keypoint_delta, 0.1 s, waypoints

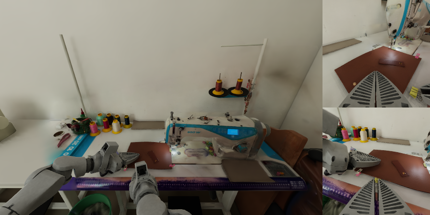R -105 554 416, -27 53 81, 95 0 31, 7. L -136 563 523, 67 44 60, 67 1 -75, 0. Base. Camera 583, 0 45 89, 100 0 0

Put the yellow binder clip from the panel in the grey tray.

R506484499506501501492501497 L498505499500499502500499501 B499500500
